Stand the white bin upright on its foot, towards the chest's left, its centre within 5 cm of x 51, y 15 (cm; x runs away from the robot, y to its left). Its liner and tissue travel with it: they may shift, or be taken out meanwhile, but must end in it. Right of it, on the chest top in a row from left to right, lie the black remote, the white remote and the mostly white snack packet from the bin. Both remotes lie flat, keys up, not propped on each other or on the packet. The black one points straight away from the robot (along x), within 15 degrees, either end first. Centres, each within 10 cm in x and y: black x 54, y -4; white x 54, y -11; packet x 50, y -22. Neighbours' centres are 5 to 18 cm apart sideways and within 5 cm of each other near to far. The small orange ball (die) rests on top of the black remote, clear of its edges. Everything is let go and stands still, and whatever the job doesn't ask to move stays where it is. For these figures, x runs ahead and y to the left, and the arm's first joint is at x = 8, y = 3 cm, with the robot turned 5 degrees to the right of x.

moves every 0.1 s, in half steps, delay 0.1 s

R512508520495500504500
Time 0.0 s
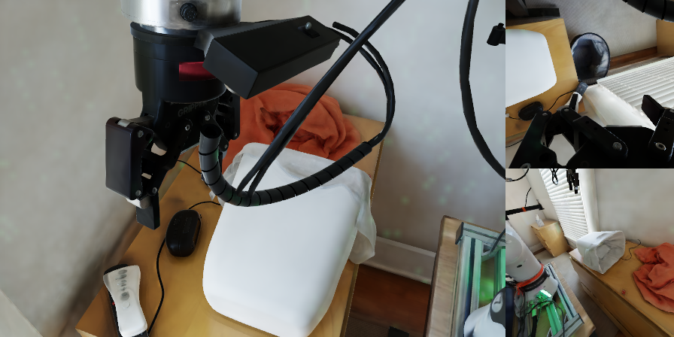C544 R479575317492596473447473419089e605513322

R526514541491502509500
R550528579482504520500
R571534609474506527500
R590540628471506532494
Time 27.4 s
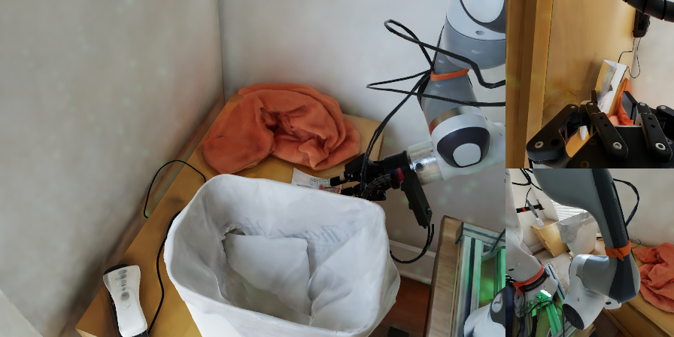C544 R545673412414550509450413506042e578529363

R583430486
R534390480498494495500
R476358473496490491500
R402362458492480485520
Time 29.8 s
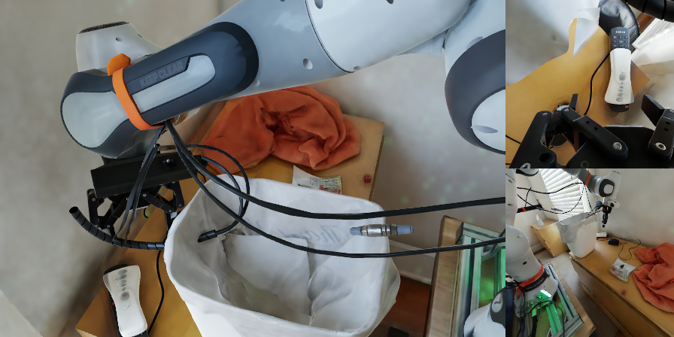C544 R447647351507596472408495462088e548540331

R441616416520504479500
R461588454517504486500
R472550485513502493500
R478510504510502499500
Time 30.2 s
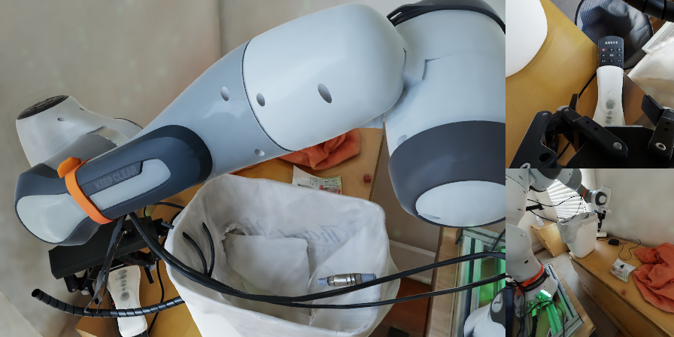C544 R442664340516596477408506462088e539550327

R479486509508502502500
R482478508506502501500
R485482506506502501500
R493488501
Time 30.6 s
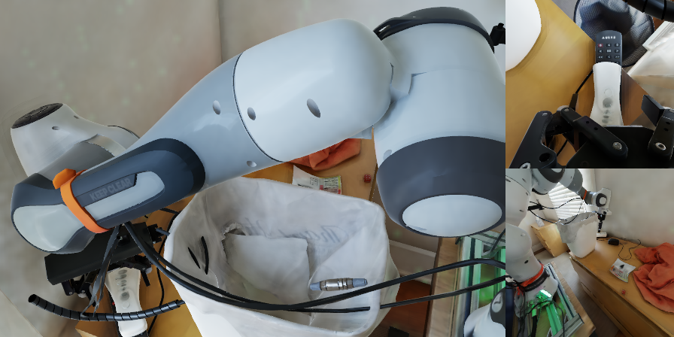C544 R439663341515597479407506463088e537553327

R499494497
R504500497
R504500497
hold
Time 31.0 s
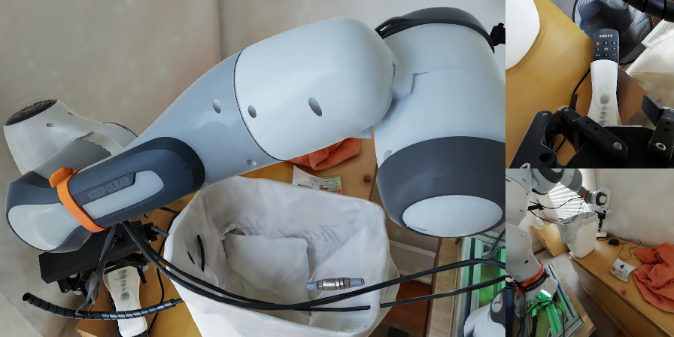C544 R439662341515597480407506463088e537553326

hold
hold
hold
hold
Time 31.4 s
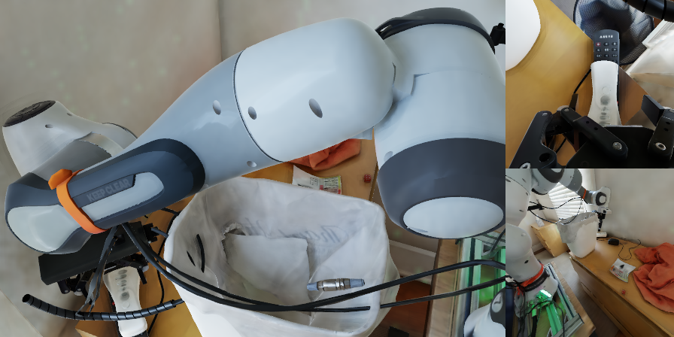C544 R439662341515597480407507463088e537553326

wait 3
R500512500
R499520502500498500500
R497538505500496500500
R493554508
R492560507499494502500
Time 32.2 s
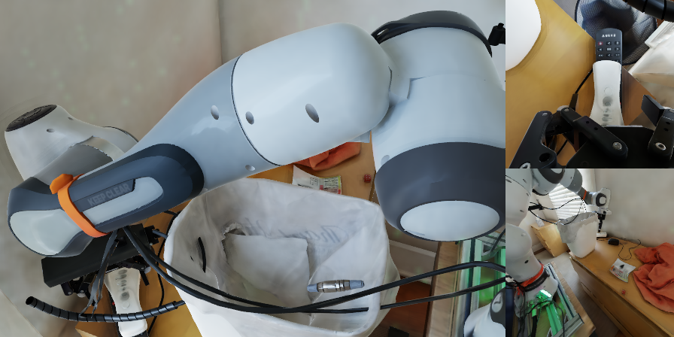C544 R441665341517597480408509463088e536554326

R488560505500494504500
R486552504499496506500
R486542501499496506500
R485532499496496507500
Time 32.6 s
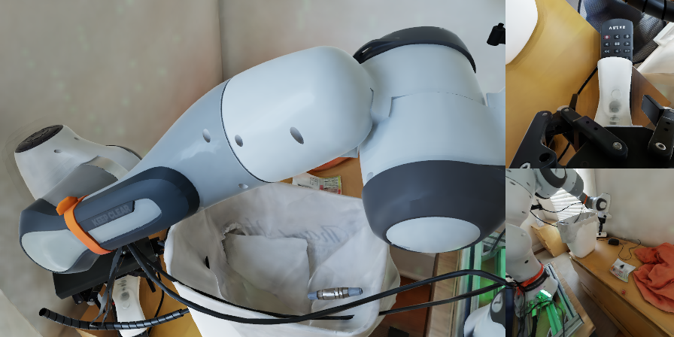C544 R442674342519597482408511462088e535558326

R484526496496496507500
R482516495496498507460
R482510495496498507460
R481504494495498509460
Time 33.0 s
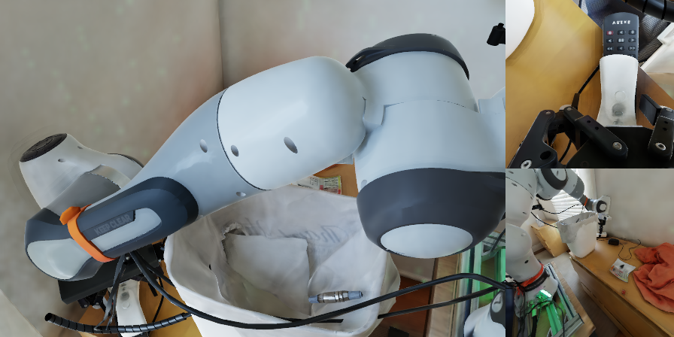C544 R442676343519597482408511462074e534559326

R481502494495498509460
R483502493496498507460
R483502493494498506460
R487502495494498506460
